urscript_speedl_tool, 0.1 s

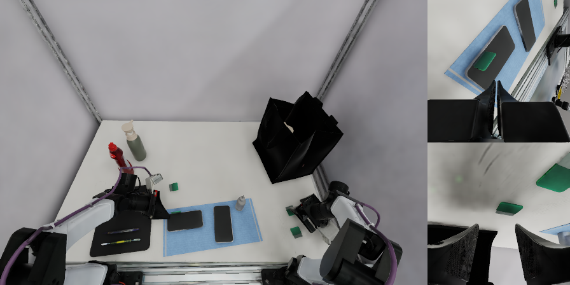R 365 804 304, -10 97 23, -83 4 -55, 60. L -162 776 259, 80 58 16, 59 -71 -39, 0. Camera 842, 2 79 62, 100 -2 0

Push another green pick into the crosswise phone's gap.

speedl(in_tool([0.002, 0.002, 0.004, 0.00, 0.00, 0.00]), a=5) # right
rq_move(78) # right
speedl(in_tool([0.000, 0.000, 0.000, 0.00, 0.00, 0.00]), a=5) # left
rq_move(255) # left
